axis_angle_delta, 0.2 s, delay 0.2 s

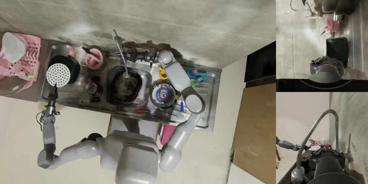R 574 196 364, -9 98 -18, 100 8 -4, 14. L 307 675 129, 100 0 3, 3 -1 -100, 5. Camera 263 3 1490, 8 2 -100, 20 -98 0

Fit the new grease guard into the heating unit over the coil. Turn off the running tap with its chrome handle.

right position: 0.8 -1.1 0.5; gripper: 0.0
left position: 0.3 -0.1 1.5; rotation: -0.11 0.99 -0.04 0.2; gripper: 0.0
